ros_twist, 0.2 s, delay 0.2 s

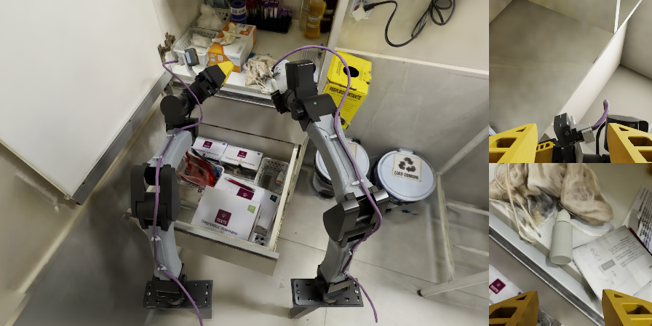R 501 -112 45, 85 9 -52, 29 -91 31, 40. L 486 54 155, 35 -79 50, -80 3 60, 45. Camera -128 9 590, 56 1 -83, -1 -100 -2

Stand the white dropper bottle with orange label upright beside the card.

right_twist: {linear: {x: 0.004, y: -0.003, z: 0.003}, angular: {x: 0.00, y: -0.01, z: -0.01}}
right_gripper: {position: 0.040}
left_twist: {linear: {x: 0.000, y: 0.000, z: 0.000}, angular: {x: 0.00, y: 0.00, z: 0.00}}
left_gripper: {position: 0.046}
